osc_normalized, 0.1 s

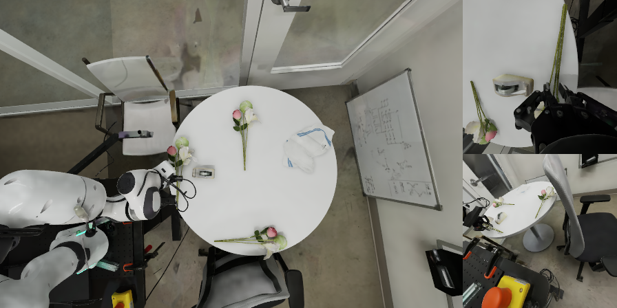R 348 258 40, 20 -2 -98, -97 10 -20, 30. Camera 622 292 961, 0 7 -100, 100 -8 0

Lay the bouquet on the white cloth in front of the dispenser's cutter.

[0.000, 0.000, 0.000, 0.000, 0.000, 0.000, 1.00]
